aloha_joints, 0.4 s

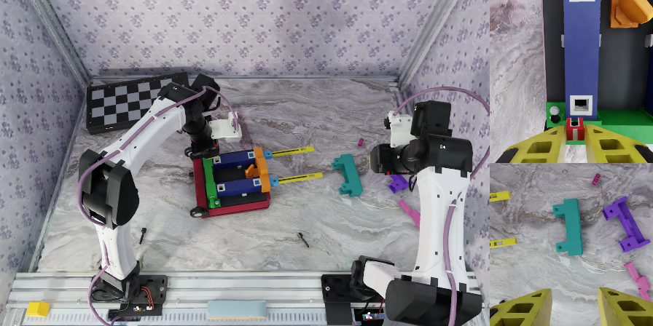R joints -12 65 78 -76 -7 -11, 242 -334 257, 47 1 -88, 2 -100 -1, 31. L joints -30 109 101 -71 11 50, 340 86 154, 7 -24 -97, -98 -19 -3, 11. Camera -170 -2 953, 50 0 -86, 0 -100 0
[-0.516, 1.911, 1.768, -1.238, 0.189, 0.878, 0.12, -0.202, 1.135, 1.368, -1.326, -0.115, -0.199, 0.34]

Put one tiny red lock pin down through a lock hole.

[-0.527, 1.933, 1.736, -1.215, 0.218, 0.884, 0.00, -0.202, 1.135, 1.369, -1.326, -0.115, -0.199, 0.34]
